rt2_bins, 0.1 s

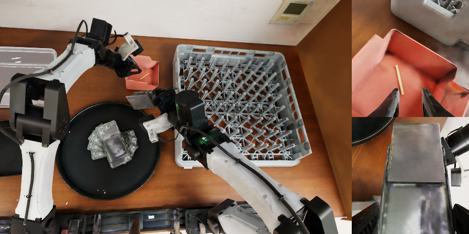R 352 -63 175, 73 41 -54, 36 44 82, 73. L 535 19 81, 21 -71 -67, -86 -46 21, 24. Camera 48 -12 760, 39 -15 -91, -3 -99 15

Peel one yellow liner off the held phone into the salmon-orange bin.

0 131 123 129 136 128 120 109 126 129 137 123 133 132 186
